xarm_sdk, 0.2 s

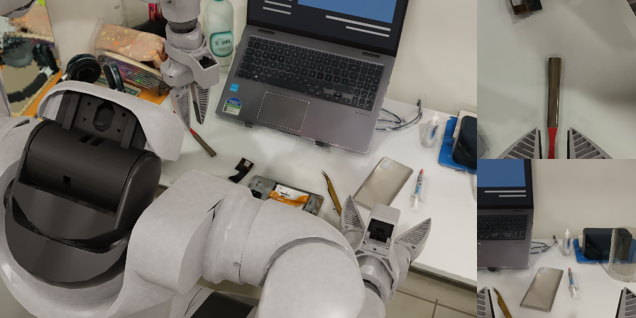R 360 -248 184, 94 3 -35, 2 -100 -1, 119. L 572 215 46, -3 -4 -100, -86 52 0, 25. Camera -361 -288 1009, 64 27 -72, 39 -92 0
right.set_servo_cartesian([359.8, -248.1, 184.1, -178.7, -69.3, 0.2])
right.set_gripper_position(841)
left.set_servo_cartesian([572.0, 214.9, 46.5, -179.9, -2.9, -121.2])
left.set_gripper_position(174)

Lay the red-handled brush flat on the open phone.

left.set_servo_cartesian([571.7, 217.3, 35.3, -179.7, -3.0, -121.2])
left.set_gripper_position(170)
